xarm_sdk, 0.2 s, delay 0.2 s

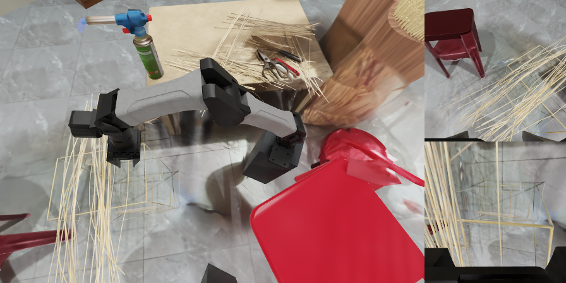R 457 6 41, 22 17 -96, -82 -50 -28, 40. L 339 299 240, 76 -1 -65, -3 -100 -1, 74. Camera 141 29 608, 15 -35 -93, -91 -41 0
right.set_servo_cartesian([456.9, 6.4, 40.7, -163.6, 1.8, -58.1])
right.set_gripper_position(455)
left.set_servo_cartesian([338.5, 298.6, 240.5, -179.2, -49.2, -2.1])
left.set_gripper_position(845)

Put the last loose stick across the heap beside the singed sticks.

right.set_servo_cartesian([455.3, 6.6, 30.0, -165.3, 0.4, -58.8])
right.set_gripper_position(464)
left.set_servo_cartesian([338.5, 298.6, 240.2, -179.2, -49.1, -2.0])
